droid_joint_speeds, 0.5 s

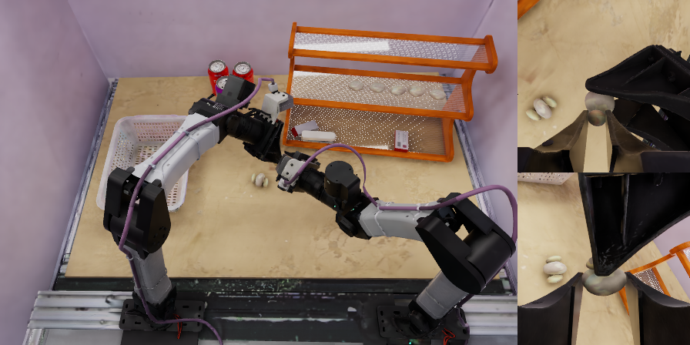R joints 42 95 40 49 -9 -36, 345 18 159, 62 77 -12, 68 -46 56, 42. L joints -26 105 93 -44 35 9, 351 34 179, 15 -71 -69, -75 -54 39, 18. Camera -158 29 963, 51 5 -86, 3 -100 -4

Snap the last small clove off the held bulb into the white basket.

[-0.01, -0.02, 0.06, -0.05, 0.05, 0.12, 1.00, 0.36, -0.13, 0.15, -0.53, -0.04, 0.19, 1.00]
